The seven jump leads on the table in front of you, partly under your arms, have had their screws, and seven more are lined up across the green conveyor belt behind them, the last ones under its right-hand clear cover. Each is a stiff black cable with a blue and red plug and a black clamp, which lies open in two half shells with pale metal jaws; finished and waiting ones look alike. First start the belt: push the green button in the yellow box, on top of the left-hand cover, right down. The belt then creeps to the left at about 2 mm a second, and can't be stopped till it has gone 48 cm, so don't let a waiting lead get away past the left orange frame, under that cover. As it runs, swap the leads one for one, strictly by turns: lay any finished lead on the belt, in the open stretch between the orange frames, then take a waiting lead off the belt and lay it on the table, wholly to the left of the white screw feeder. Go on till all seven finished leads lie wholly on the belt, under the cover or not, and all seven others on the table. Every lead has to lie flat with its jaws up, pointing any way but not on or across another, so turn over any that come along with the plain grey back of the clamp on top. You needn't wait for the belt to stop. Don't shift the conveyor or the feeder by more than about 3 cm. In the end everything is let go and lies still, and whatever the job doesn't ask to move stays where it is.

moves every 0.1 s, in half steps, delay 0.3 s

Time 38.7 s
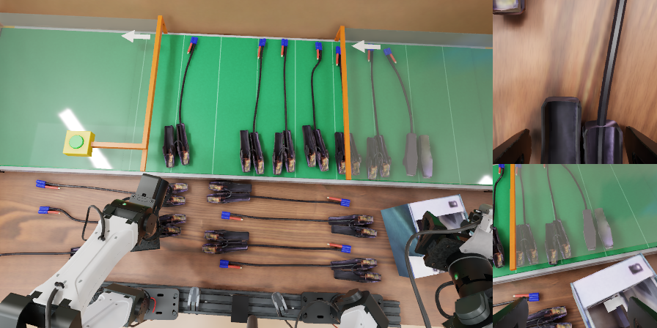C576 R598644262519565574597500476066 L441712261479598496490502600064

L498500502500500500466
L499494508504500500484
L501488514506500500484
L503476522510500499484
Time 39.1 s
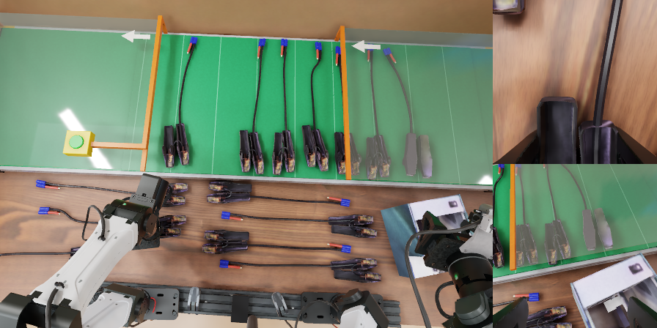C576 R598644262519565574597500476066 L441712261479598496490503600047

L506464530514500497490
L506442532516500497490
L506424530514500497490
L510404529510506503490
L514392531509512509490
L519386545507522520490
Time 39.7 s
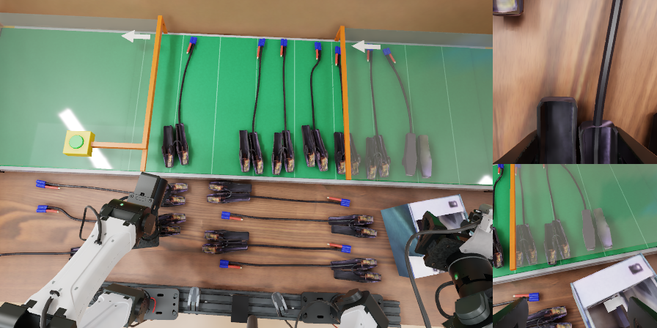C576 R598644262519565574597500476066 L441707262480598498490500600047

L520386557506528528490
L524400569508534532490
L525414573510538533490
L523430575512542529490
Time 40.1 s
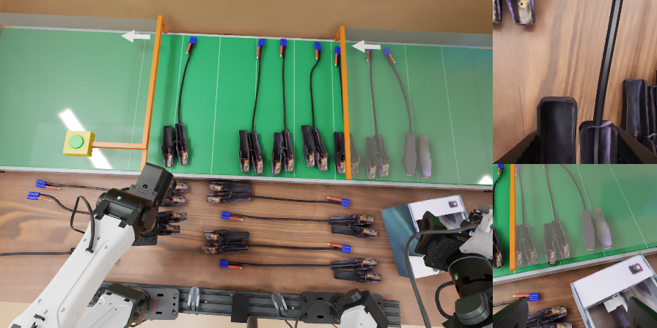C576 R598644262519565574597500476066 L445690265473596497502503600047

L523440577512546527490
L525454577510550525490
L527462576508554526490
L529468582509556521490
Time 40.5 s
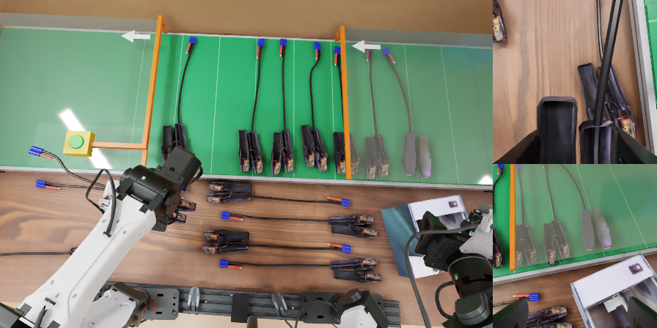C576 R598644262519565574597500476066 L451681276461592508522501598047

L533470586509558517490
L535476586507558514490
L535482586505560512490
L537490584501560508490
